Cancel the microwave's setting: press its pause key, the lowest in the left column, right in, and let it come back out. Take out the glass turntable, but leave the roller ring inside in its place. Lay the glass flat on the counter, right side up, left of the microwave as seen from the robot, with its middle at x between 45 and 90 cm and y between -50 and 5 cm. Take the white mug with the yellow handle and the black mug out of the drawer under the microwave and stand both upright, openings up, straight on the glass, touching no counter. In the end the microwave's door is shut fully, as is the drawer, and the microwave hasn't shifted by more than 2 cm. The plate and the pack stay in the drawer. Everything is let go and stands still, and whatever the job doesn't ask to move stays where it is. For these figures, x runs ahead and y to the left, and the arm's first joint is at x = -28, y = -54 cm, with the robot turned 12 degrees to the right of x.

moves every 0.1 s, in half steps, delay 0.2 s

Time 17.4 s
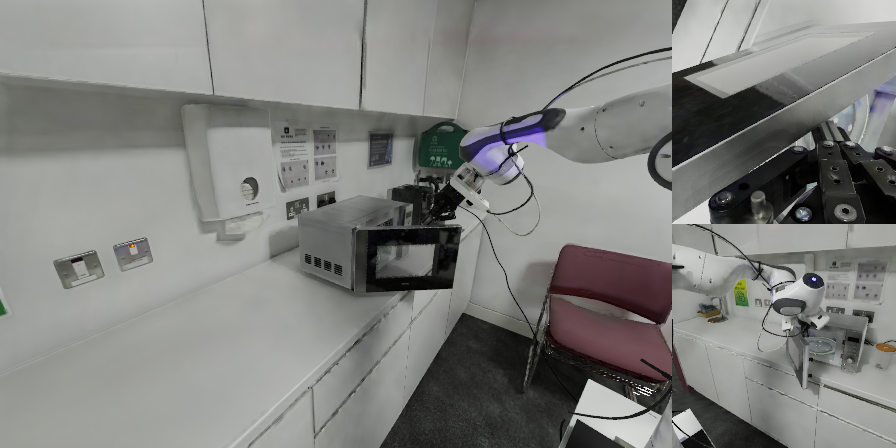C519 R573577466439579507422439511000e642508347

R469514401503474510500
R458514393504470512500
R466514410501476510500
R456512411500474514500
R449512415500472516500
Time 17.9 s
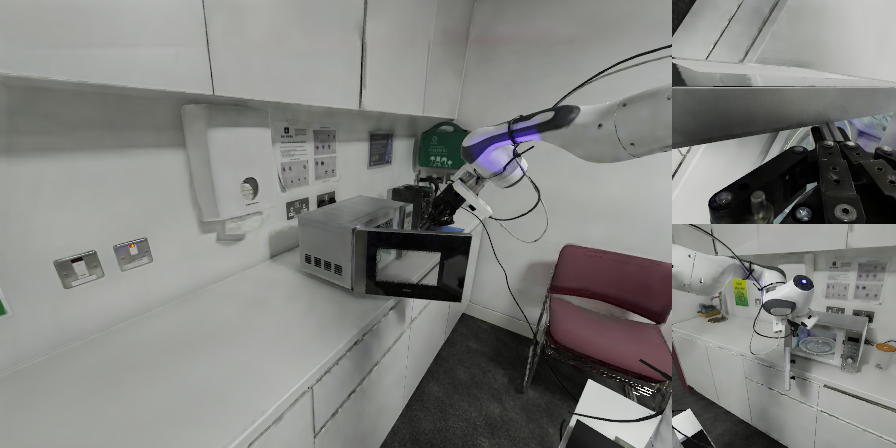C519 R567577453437578499422437500000e645506342

R436510412499468518500
R449510429498474516500
R480516475497482523528
R513522520497488531528
R523522531498492527524
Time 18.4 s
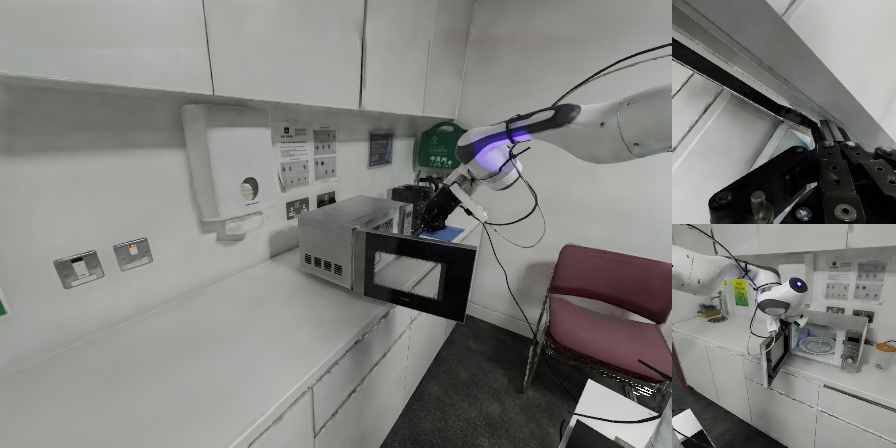C519 R557577442434574488427433489003e644506341

R534528554498498527515
R532526566500502524506
R532526576500504526500
R524522563501502520500
R514532567501506520500
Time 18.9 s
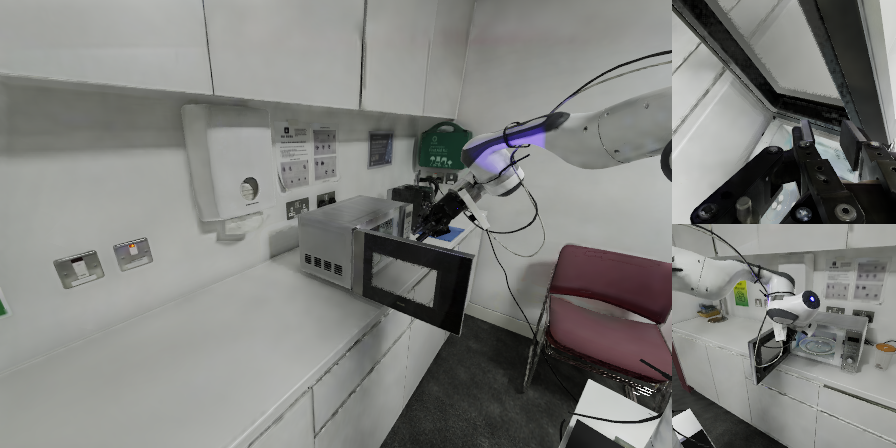C519 R564580451424564486437423490028e642508347

R503540572501510520500
R498548581501514522500
R500542565503510518500
R496548567505512518500
R490550570505514518500
